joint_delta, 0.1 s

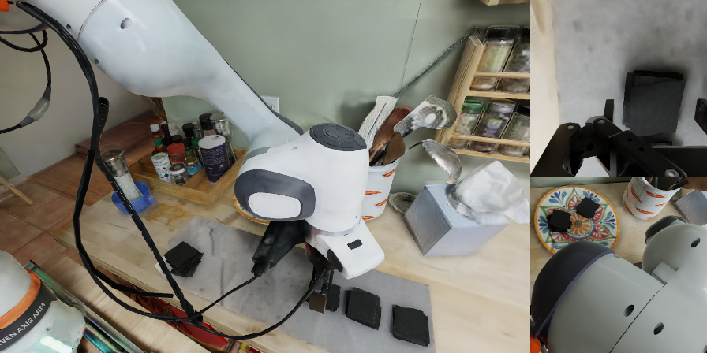R joints -26 25 -28 -124 22 145 10, 324 -462 30, 0 0 -100, 99 14 0, 76. Camera 34 -536 524, 68 44 -58, 49 -87 -7

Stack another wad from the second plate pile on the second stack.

R507492494500489492509501
